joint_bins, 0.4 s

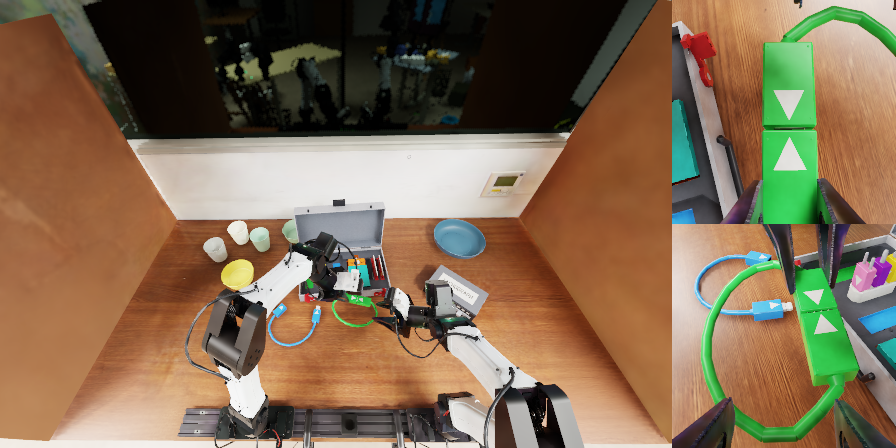R joints 4 69 29 -9 -55 -45, 252 -89 135, 30 85 -44, 94 -33 1, 44. L joints -26 103 81 -55 31 73, 303 6 135, -7 -55 -83, -98 20 -5, 24. Camera -75 20 878, 68 2 -74, 1 -100 -2

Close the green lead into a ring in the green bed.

128 127 127 130 129 130 121 137 105 99 171 107 50 0
